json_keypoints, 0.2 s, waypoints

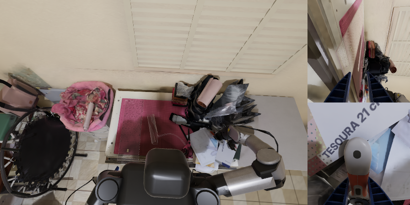R 333 -436 42, 12 7 -99, -51 86 0, 28. L 66 252 50, 94 -32 -14, 13 -4 99, 27. Camera 53 21 1173, 42 1 -91, 5 -100 1
{"right": {"points": [318.1, -444.3, 160.9, 344.8, -456.5, 42.1, 320.3, -414.9, 42.1]}, "left": {"points": [-46.3, 290.9, 66.4, 69.3, 251.3, 72.9, 62.9, 253.3, 26.1]}}

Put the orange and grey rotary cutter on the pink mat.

{"right": {"points": [312.3, -441.1, 191.8, 332.8, -441.2, 73.1, 322.8, -423.9, 73.1]}, "left": {"points": [-46.2, 290.8, 66.4, 69.4, 251.2, 73.2, 62.9, 253.2, 25.8]}}
